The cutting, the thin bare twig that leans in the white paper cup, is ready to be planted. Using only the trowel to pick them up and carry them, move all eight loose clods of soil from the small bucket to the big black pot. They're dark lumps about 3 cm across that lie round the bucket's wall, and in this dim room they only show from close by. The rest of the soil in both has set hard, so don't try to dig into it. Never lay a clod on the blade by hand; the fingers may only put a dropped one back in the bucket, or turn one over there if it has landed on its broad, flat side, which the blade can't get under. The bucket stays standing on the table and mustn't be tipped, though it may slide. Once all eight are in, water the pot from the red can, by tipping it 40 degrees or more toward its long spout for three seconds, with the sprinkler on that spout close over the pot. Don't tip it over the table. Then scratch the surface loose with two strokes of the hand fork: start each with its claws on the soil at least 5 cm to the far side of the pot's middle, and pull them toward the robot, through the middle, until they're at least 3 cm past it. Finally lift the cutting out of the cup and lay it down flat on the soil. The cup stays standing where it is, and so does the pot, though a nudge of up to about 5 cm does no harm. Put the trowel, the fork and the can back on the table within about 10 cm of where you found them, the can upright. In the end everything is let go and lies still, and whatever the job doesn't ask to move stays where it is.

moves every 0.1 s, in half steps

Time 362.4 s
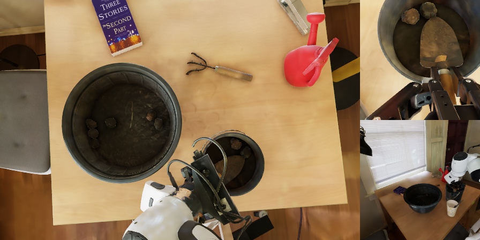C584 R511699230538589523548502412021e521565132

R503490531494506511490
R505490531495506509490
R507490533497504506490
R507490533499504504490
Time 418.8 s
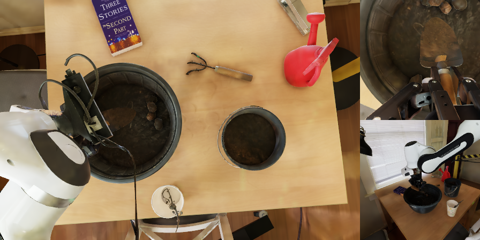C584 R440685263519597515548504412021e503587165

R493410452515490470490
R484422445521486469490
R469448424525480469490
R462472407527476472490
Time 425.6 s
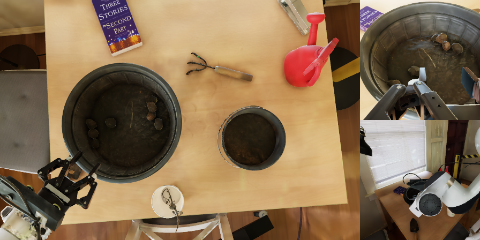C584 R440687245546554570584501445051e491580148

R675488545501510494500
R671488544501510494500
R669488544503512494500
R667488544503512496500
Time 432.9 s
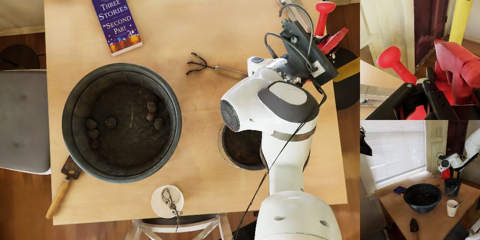C584 R584681314575537554559500419032e528598179

R497284481
R481320467500498498490
R466352456500496498490
R436392444500494500490
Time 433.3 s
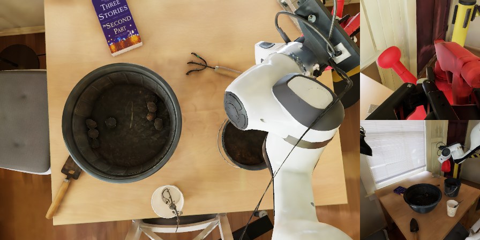C584 R582657314575536556560500420032e528588171

R413416436500490500490
R378438423498488500490
R357450414498486498490
R343454403501484496490
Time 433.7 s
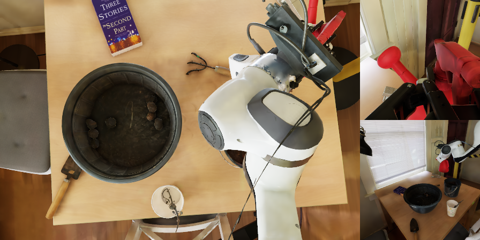C584 R564655309569539561566500425032e524581163

R338454396503484492490
R338450392507484493490
R341448391509484493490
R345444391509484491490
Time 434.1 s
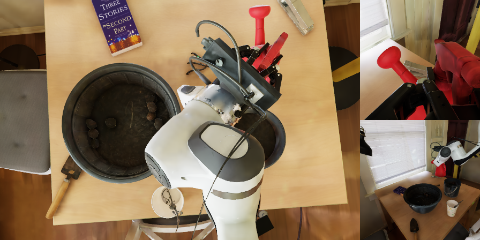C584 R538656298562541567573499432032e519575154

R346442394509482491490
R348442396511482492490
R349442400511482492490
R353442403513482492490
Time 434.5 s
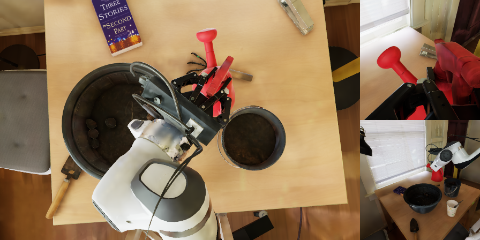C584 R511657287554542573580499441032e516570146

R353440405513484492490
R354442407513484494490
R354442409513484494490
R356444409513484496490
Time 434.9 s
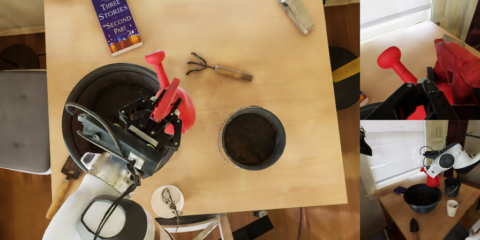C584 R486657276546541579587499450032e512569140

R358444412513486496490
R375444420513488496490
R391444429513490494490
R423454448502494488490
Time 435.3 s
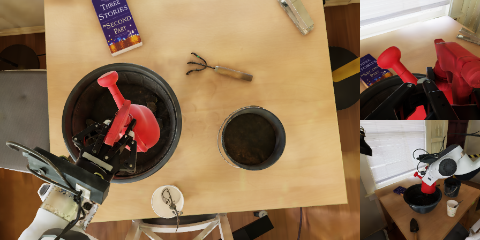C584 R463657265538542582591498458032e508569138

R447466466493496483490
R471484490476498472490
R482496511465500464490
R488502524456500459490
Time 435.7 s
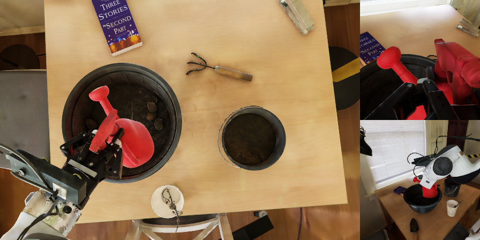C584 R458661261541551576591482462032e505570140

R485508532450500456490
R483504532446500453490
R481502532444500453490
R482496528446500455490
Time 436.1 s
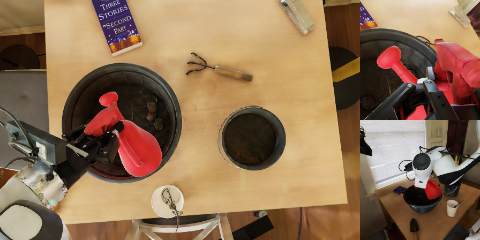C584 R457668265552562559585455473032e499577149

R484494526446500457490
R487486520459500465490
R490480515468500471490
R493470507483500481490
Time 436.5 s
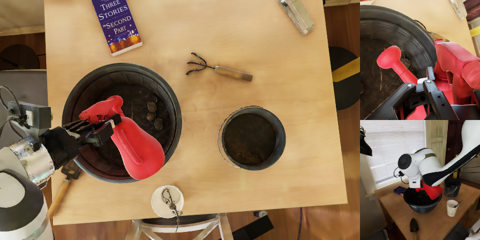C584 R455672268560565546578439485032e493585158

R498462500490502486490
R501456494496502489490
R505452491498502490490
R506452489500502490490
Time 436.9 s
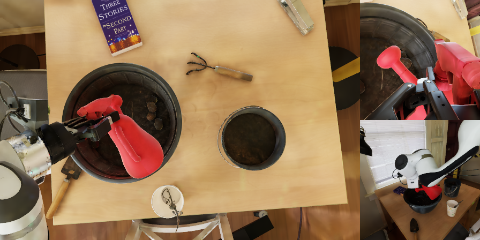C584 R454673269561566545577437487032e492588160

R508452487500502490490
R508458489499502492490
R509468491501500494490
R511480496
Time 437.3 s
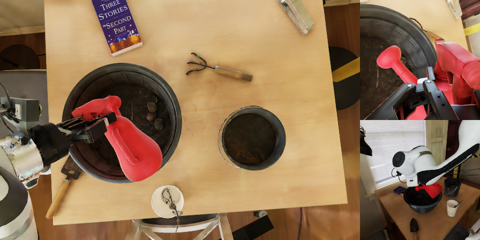C584 R453668268563564544575435487032e491588159

R512490498
R510496498
R508500499
R508502499
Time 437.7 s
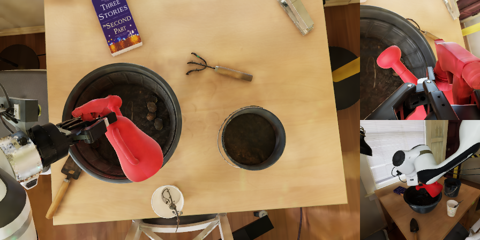C584 R454667268564564544575435487032e492587159

R506502499
R504502499
hold
hold
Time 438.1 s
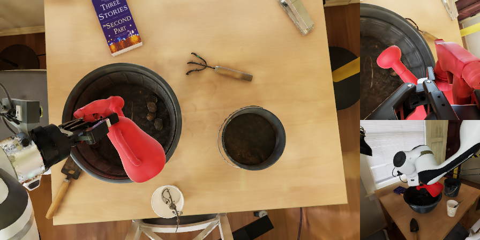C584 R455667268564563544574434487032e492587158

hold
R497502504
R495502503
R495504503
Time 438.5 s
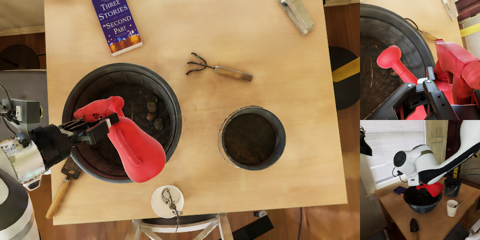C584 R455667268564563544574434487032e492586158

R498504502
R498502502
hold
hold
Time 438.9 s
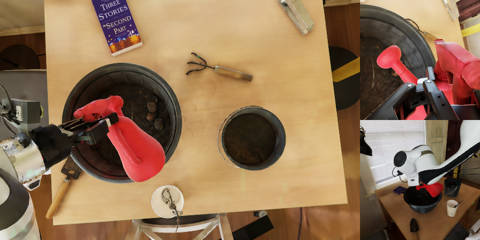C584 R455667268563563544574435487032e492586158

hold
hold
hold
hold
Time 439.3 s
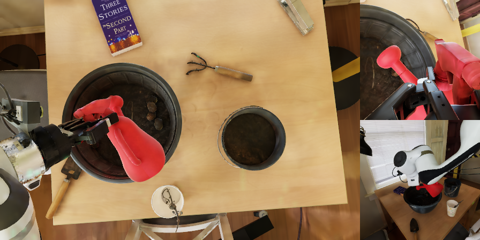C584 R455667268563563544575435487032e492586158

hold
hold
hold
hold
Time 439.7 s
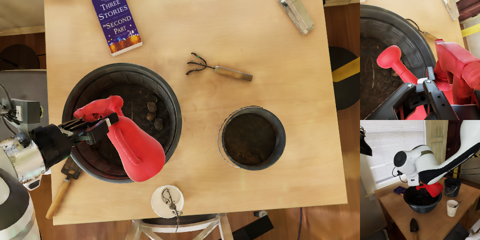C584 R455667268563563544575435487032e492586158

hold
hold
hold
hold
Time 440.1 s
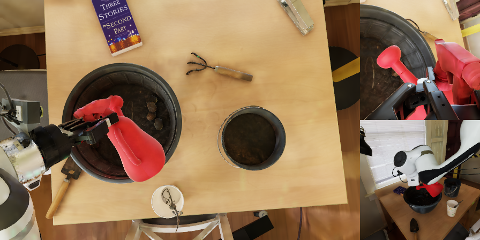C584 R455667268563563544575435487032e492586158

hold
hold
hold
hold
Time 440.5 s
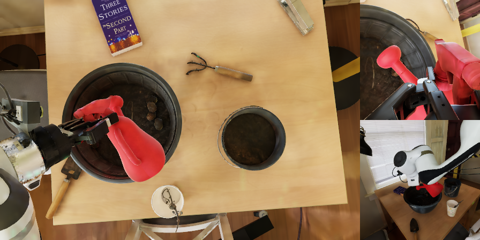C584 R455667268563563544575435487032e492586158

hold
hold
R500496498508500503490
R503492496513500508490
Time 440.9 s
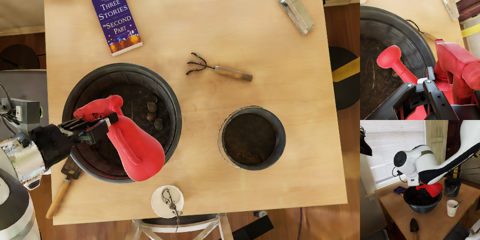C584 R454667268563563545575436485032e493586158

R505484491530500519490
R513478482542500527490
R520468473554500532490
R528464464559500537490
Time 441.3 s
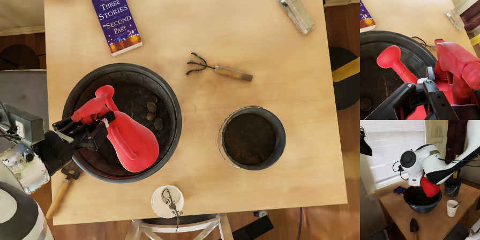C584 R453664269555559559583451473032e496580153

R533456458561500538490
R535450455561500540490
R537444457559500539490
R537440459558500541490
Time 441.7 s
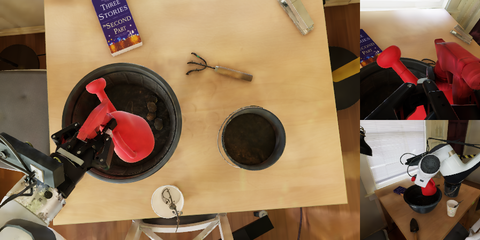C584 R455657265545547576589477462032e503572143

R549446471549502534490
R559454483540504528490
R586468505525510520490
R607478526516512515490
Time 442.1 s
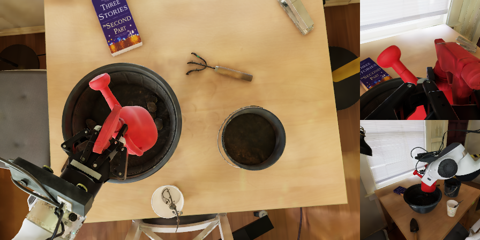C584 R464652264542537583590495457032e509568136

R636482547509516509490
R655484560507518507490
R666486566505520507490
R666486566505520507490
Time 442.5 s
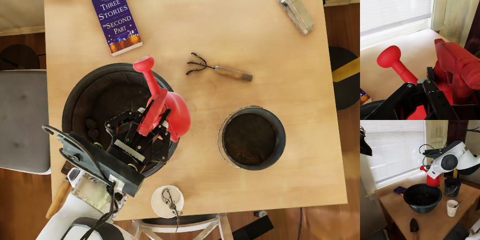C584 R487651272549536579586497449032e513567136

R662486565503520507490
R660484567503520505490
R655482572505518505490
R654480580506518503490
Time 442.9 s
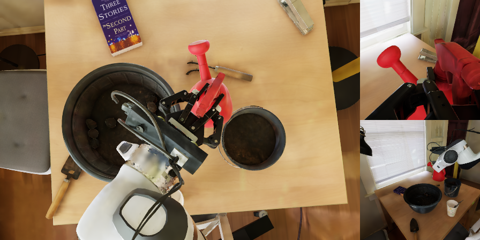C584 R513650279557536574580498440032e517567138

R653482586506518503490
R654488592504518503490
R653490596502518500490
R653492600502518500490
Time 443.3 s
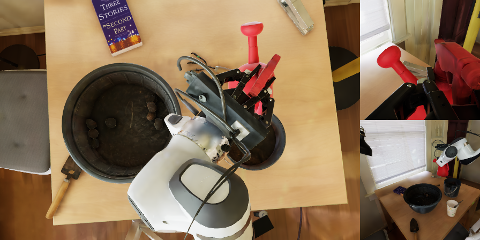C584 R538649288564537568573499432032e521569144

R654490602502518500490
R654492602502520500490
R650494602502520500490
R647496599502518500490
